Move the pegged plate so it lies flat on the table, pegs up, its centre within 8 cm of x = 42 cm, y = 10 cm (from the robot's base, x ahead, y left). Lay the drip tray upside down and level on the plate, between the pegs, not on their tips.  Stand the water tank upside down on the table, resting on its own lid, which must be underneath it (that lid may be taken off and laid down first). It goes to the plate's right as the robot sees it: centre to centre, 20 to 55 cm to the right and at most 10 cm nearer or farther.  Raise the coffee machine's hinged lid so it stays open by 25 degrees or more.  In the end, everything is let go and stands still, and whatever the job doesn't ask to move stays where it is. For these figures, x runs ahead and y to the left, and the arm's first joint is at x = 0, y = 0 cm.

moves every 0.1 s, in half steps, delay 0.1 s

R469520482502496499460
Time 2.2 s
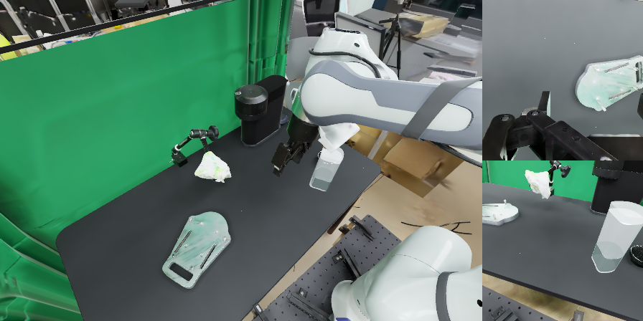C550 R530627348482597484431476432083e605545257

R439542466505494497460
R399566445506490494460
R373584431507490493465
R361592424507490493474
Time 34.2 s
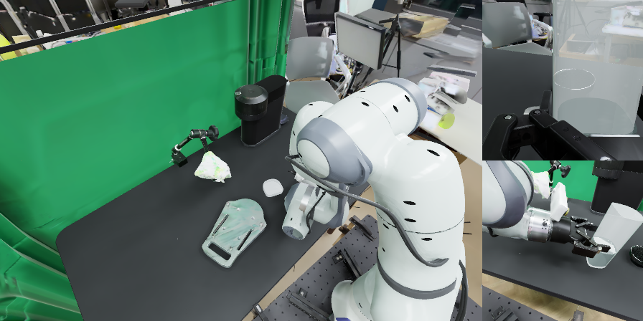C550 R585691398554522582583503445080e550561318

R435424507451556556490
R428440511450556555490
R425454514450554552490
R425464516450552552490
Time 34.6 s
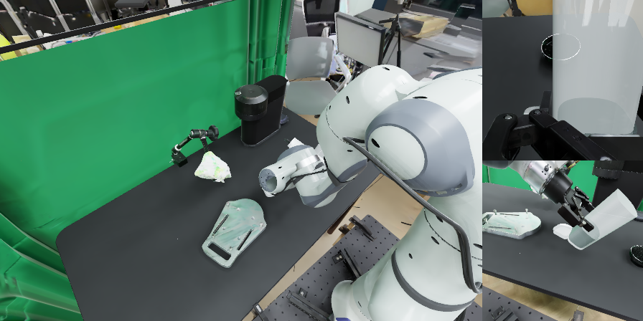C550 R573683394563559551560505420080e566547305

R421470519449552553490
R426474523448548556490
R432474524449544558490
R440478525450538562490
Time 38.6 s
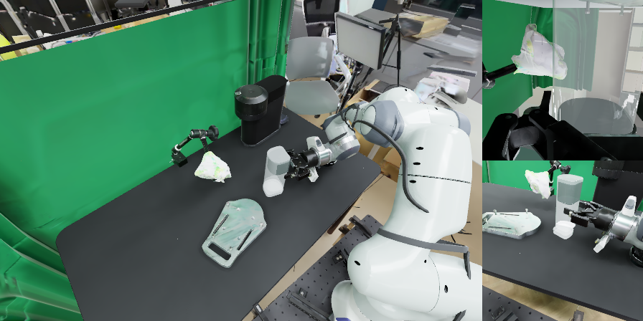C550 R536686395407500464536500407080e600590351

R500528500e519520504
R499522503
R502516506
R503512508
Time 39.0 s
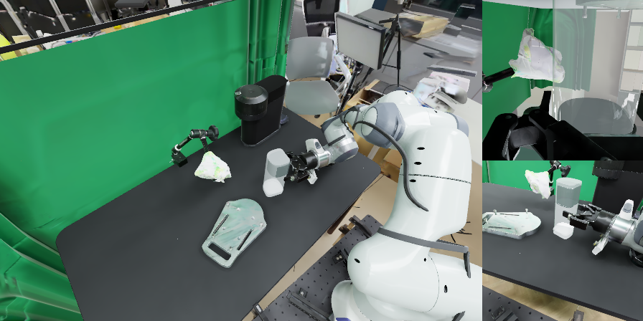C550 R536688394407499463537500407080e601592352

R500510507
R499508506
R498506501
hold
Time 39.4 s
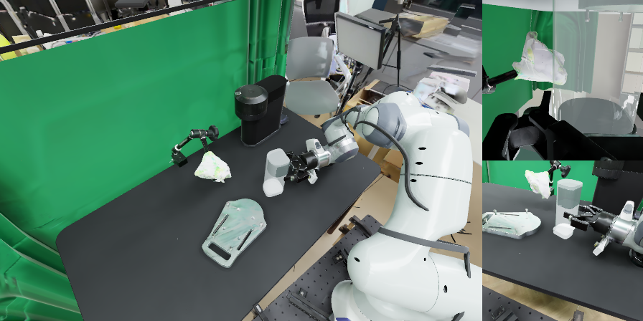C550 R536689395407500464536500407080e602593352

hold
hold
hold
R501500497500500500514
hold
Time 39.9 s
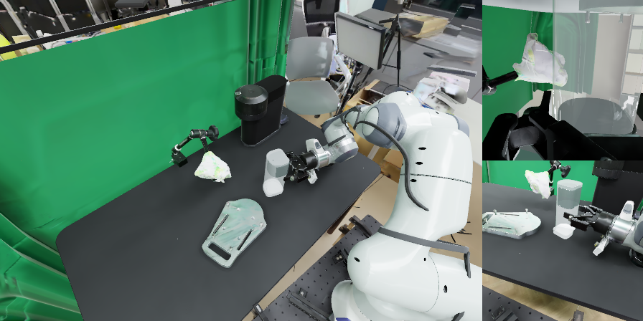C550 R536690395407501464536500407080e602593352

hold
hold
R502502496
R502504496
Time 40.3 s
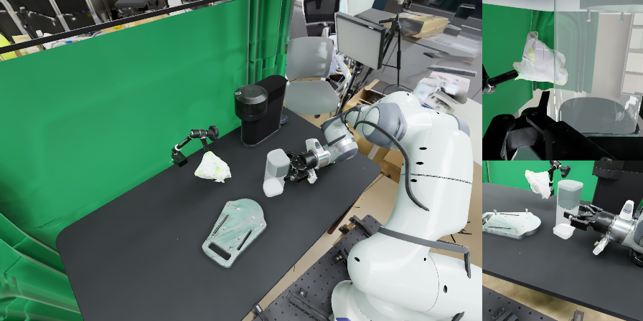C550 R536689395407500464536500407083e602593352

R502504496
R502504496
R502504496
R502502499
R524496508
R548490518
R574466528
R591444536502498496500
R605432531508502476500
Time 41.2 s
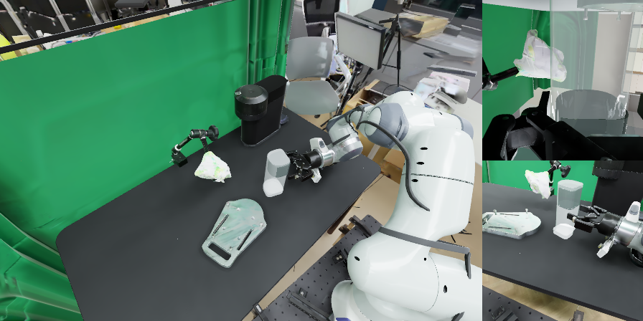C550 R544687397406500465535500406083e605590350

R611428522512504453500e513386436
R611432508517506431500e487344408
R606436497521510416500
R603444485523512408500
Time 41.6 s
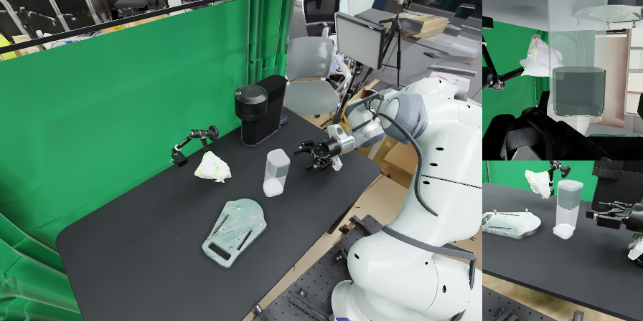C550 R563678401409526467533497406083e606577341

R597448476524512405500
R594454471524512402500
R592458473524512402500
R590464476525508404500
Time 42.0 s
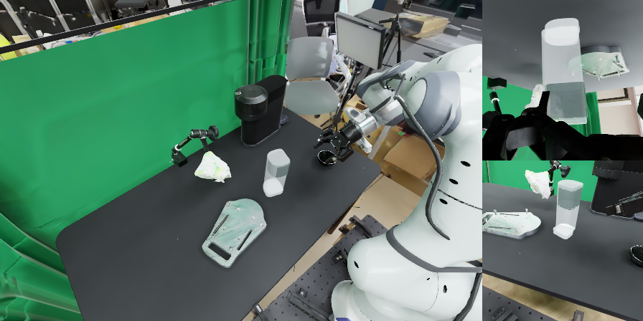C550 R580671400432569477526493404083e598556323

R589466479526504406500
R585474487529498409500
R581480492529492409500
R571488499530482411500
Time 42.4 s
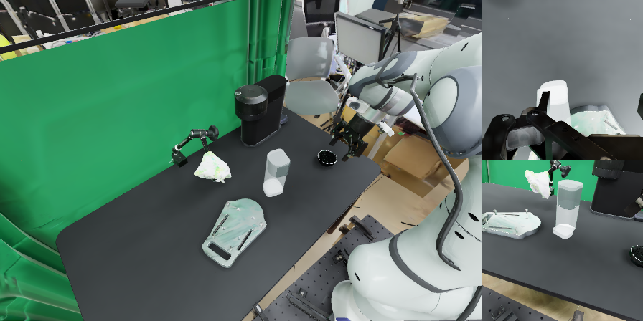C550 R593667398467593485523492403083e591546308

R564496506529476414500
R549504513527468417500
R539512520524462420500
R527520526520454425500
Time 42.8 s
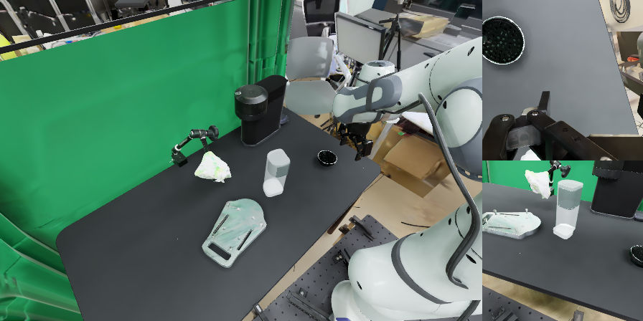C550 R607667398521598496534489406083e587543299

R517528532516448430500
R507536539511442433500
R500546543507440435500
R493556548506436436500
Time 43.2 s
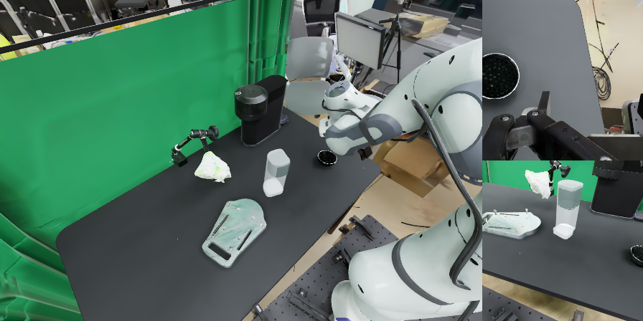C550 R613669401556582513552477418083e585543301

R488564551507436438500
R482578553512436442500
R477590556518434445500
R463612556531440463500
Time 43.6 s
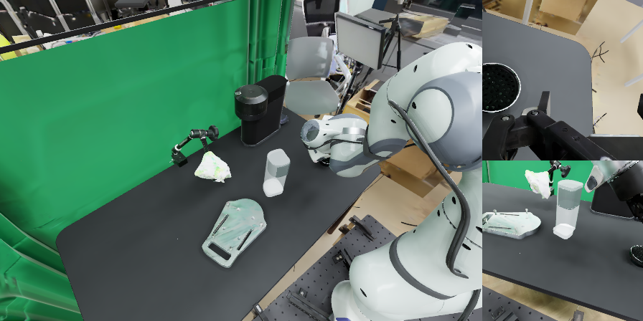C550 R614678408571558539567461437083e582548312

R451628556539444483500
R439640553548456511500
R433646547552464531500e469594619
R432642543550472543500e471600613
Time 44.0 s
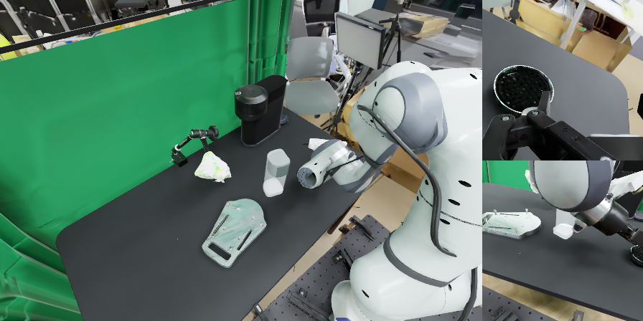C550 R608694414560542568580471448083e580557327

R432638543548474547500
R450604533533484536500
R467572522517490522500
R479544516506496513500
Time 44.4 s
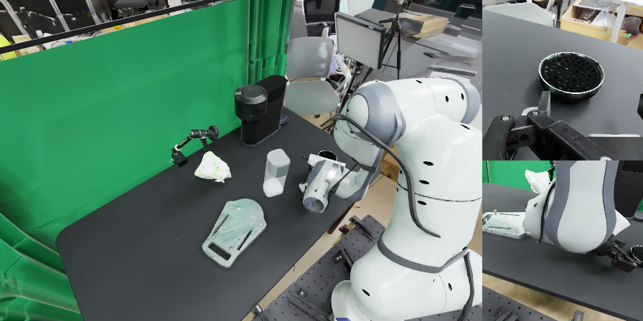C550 R602707418545537581588495453083e578567337

R483522514503498508500
R487514509
R487514506
R489516502
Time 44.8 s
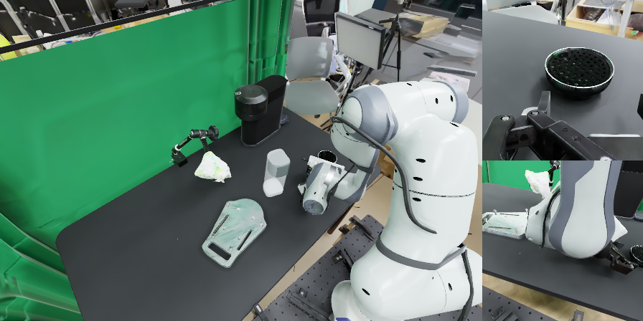C550 R600709420543536583589499454083e577570340

R493516500
R497512499
R502506499
hold
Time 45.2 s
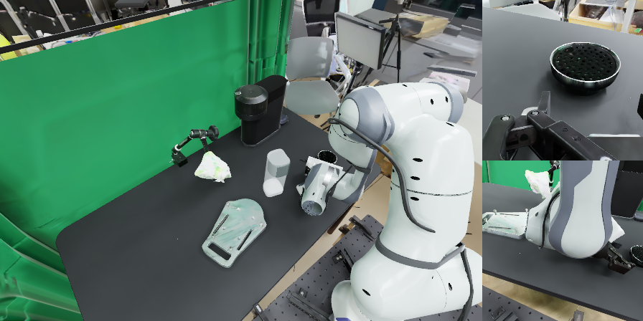C550 R599711420543536583589500454083e577571341

hold
hold
hold
hold
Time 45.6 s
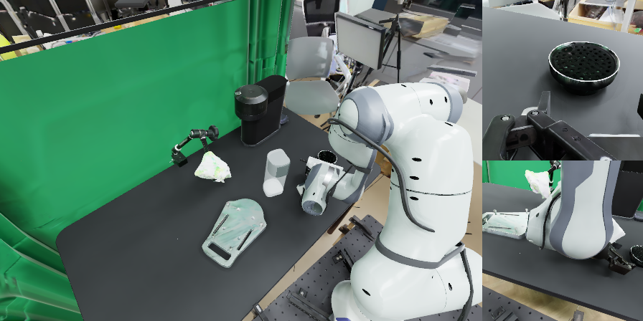C550 R600711420543537583589500454083e577571341

hold
hold
hold
R505500518
R512502536
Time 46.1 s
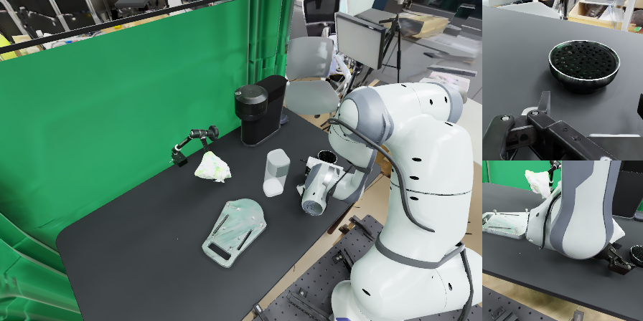C550 R599712420543537583589500454083e577571341

R518504548
R522510555
R522514548
R522518541
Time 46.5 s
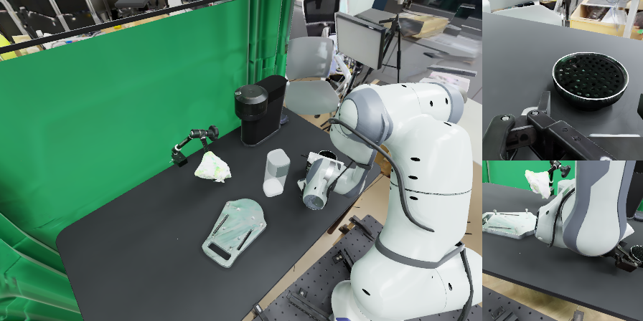C550 R601710426542536583589501454083e577571341

R523520535
R522518533
R523516531
R521516532
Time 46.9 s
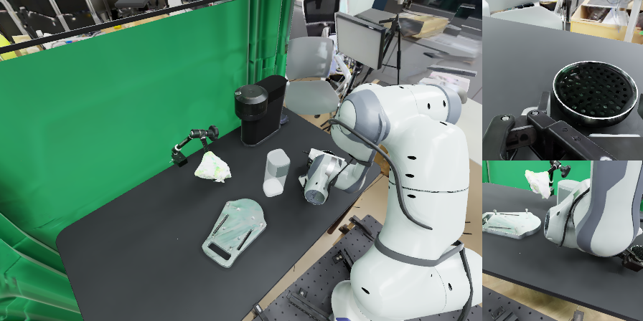C550 R604711432542536583589502454083e578573343

R517516522
R512516514
R509516506e501514509
R507514503
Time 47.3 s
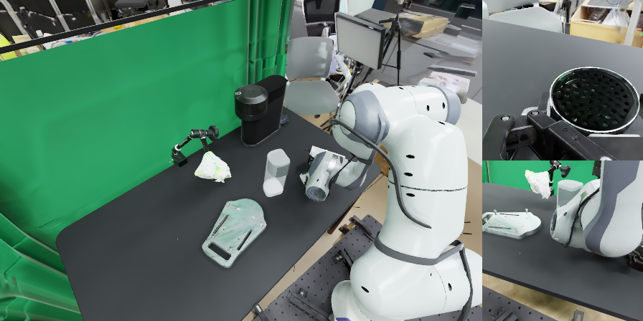C550 R605711434542536583589502454083e579574344

R507512503
R502508503
hold
hold
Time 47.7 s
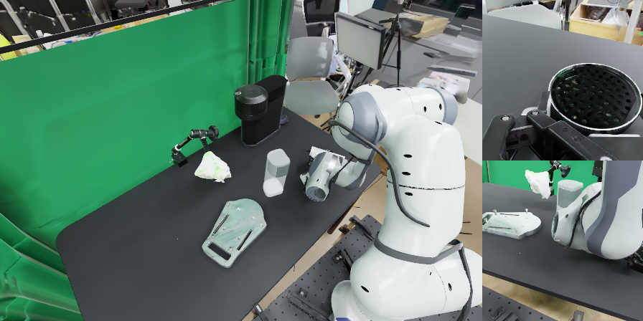C550 R606713435542537583589500454083e579576345

hold
hold
hold
hold
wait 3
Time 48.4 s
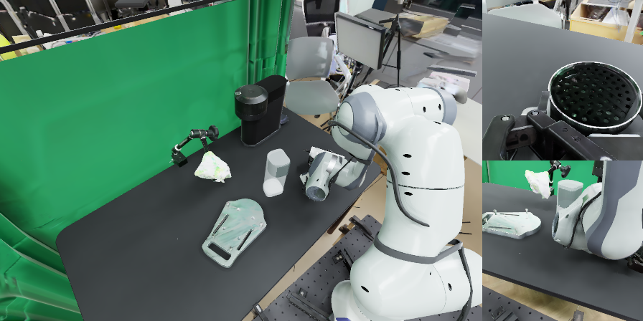C550 R606713435542537583589500455083e579576345

R502496499
R502496499
R502496499
R502496499
R502496499
R502496499
R502496499
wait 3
R499496498500500500460
R499496498500500500460
R499496498500500500460
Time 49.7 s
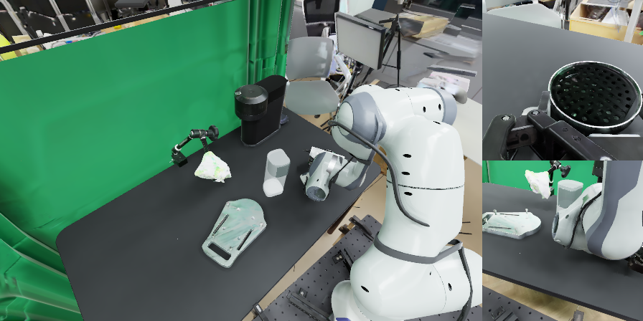C550 R606713434542537583589500454082e579576345

hold
hold
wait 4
R497472492
R495442489
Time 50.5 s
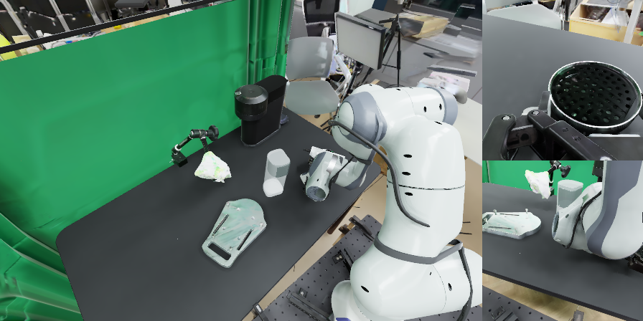C550 R606712434543537583589500454082e579575344

R493412450501510512490
R489390411500520522490
R485386368500530533490
R479386341502536542490
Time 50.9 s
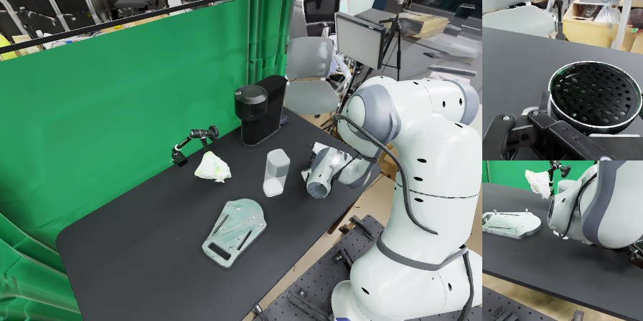C550 R606703428546540579586505448082e580566337

R469392326507540546490
R461398322511544546490
R438410327519550543490
R418420336527554540490
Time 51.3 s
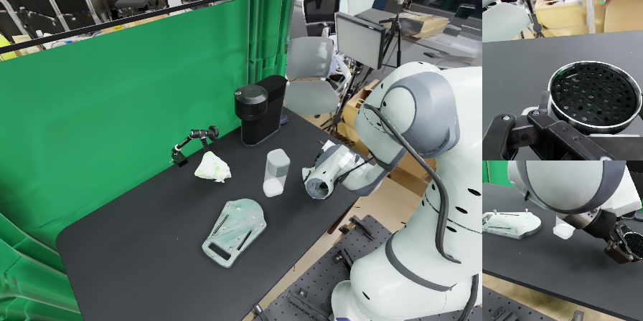C550 R602690405552550569569522431082e580550316

R393436350535558534490
R381446363540560528490
R373458378546564522490
R367470389548564518490
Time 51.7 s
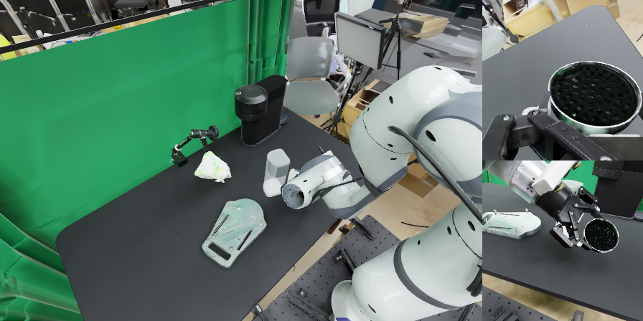C550 R585683381562554557538544418082e576543298

R360480401548566514490
R354488410547566512490
R346500420548570514490
R341510423549572516490
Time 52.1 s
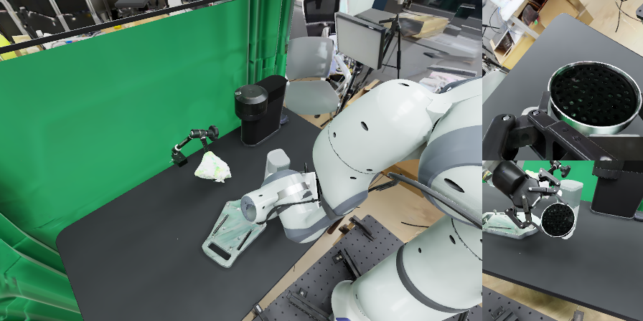C550 R565678364574549547505565424082e567544295

R347518431553572518490
R352520440557570520490
R367522451562566524490e409560558
R376520462564562525490e418554542
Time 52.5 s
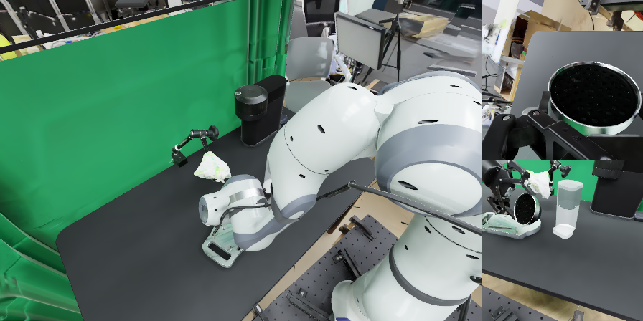C550 R542679352580550533471580447082e556549301

R391516474570558526490
R402512483573554526490
R415512494575550527490
R425512502578548527490
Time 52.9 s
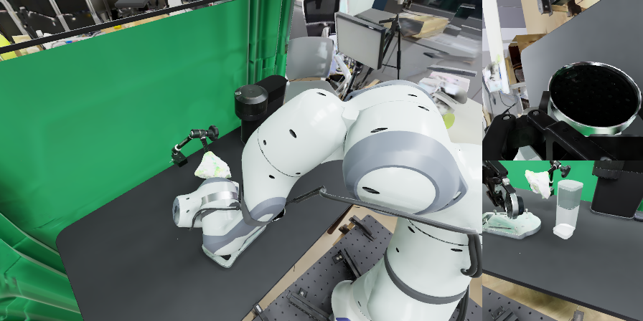C550 R526681347578555529446583487082e549553304

R435512510580544526490
R441514515580542526490
R444514520583538527490
R445516529584534526490
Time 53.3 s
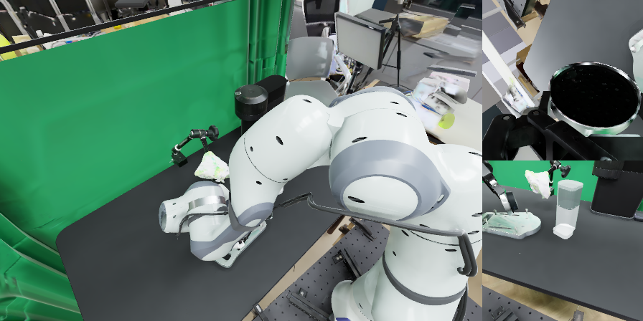C550 R515683346575557533434566536082e543556303

R446516534587532526490
R444518535587532526490
R448520534581528525490
R451522535578524523490
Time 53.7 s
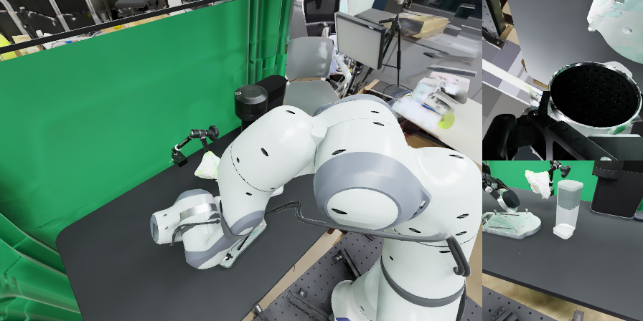C550 R508685349572556542433537565082e539559302

R462530533559512521490
R471538532545500518490e455532487
R483548528527488516490e471518486
R489554527514478514490
